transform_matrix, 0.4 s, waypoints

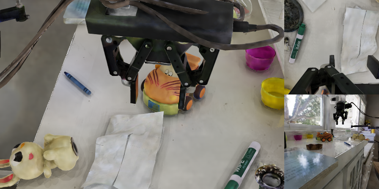R 457 -181 134, 0 0 -100, -92 40 0, 60. Camera 333 -595 487, 19 76 -62, 97 -24 0
matrix: -0.402 -0.916 -0.005 0.457 -0.916 0.402 0.001 -0.181 0.001 0.005 -1.000 0.134; gripper: 0.060

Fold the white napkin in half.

matrix: -0.402 -0.916 -0.005 0.457 -0.916 0.402 0.001 -0.180 0.001 0.005 -1.000 0.134
